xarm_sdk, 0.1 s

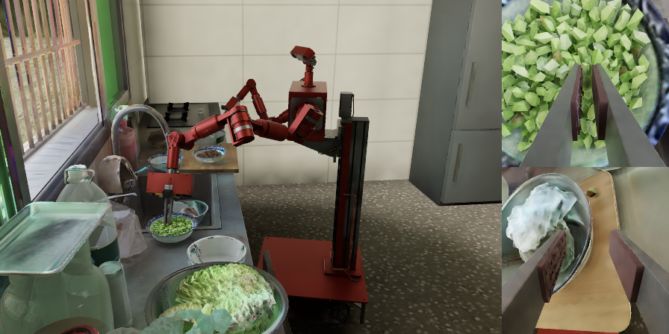R 565 -344 143, 57 37 -73, 10 -92 -39, 35. L 516 737 63, -2 50 -87, 100 4 0, 7. Base. Head 31 46. Camera 12 2093 784, 14 -93 -34, -99 -15 0
right.set_servo_cartesian([564.9, -343.7, 143.2, -151.8, -34.3, -10.4])
right.set_gripper_position(317)
left.set_servo_cartesian([516.0, 736.8, 63.5, 179.9, -29.9, 92.1])
left.set_gripper_position(67)
base.move(0.0, 0.0, 0.0)
head.move(31.4, 45.8)

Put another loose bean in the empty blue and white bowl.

right.set_servo_cartesian([564.9, -343.6, 143.2, -151.9, -34.4, -10.4])
right.set_gripper_position(309)
left.set_servo_cartesian([515.4, 737.1, 63.2, 180.0, -29.9, 92.1])
left.set_gripper_position(41)
head.move(31.4, 45.6)
